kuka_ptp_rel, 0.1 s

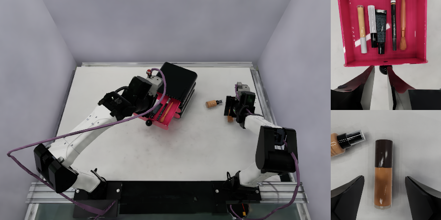R joints -6 92 44 7 -1 -2, 398 -342 62, 76 -6 -65, -7 -100 1, 60. L joints -41 83 83 -50 -7 -8, 290 81 243, 57 -32 -76, -49 -87 0, 21. Camera -147 7 965, 51 0 -86, 0 -100 0

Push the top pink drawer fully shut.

R: GRIP(60.2)
L: PTP_REL {A1 -2.52, A2 -2.94, A3 -3.73, A4 1.62, A5 -1.89, A6 -1.43}
L: GRIP(21.0)
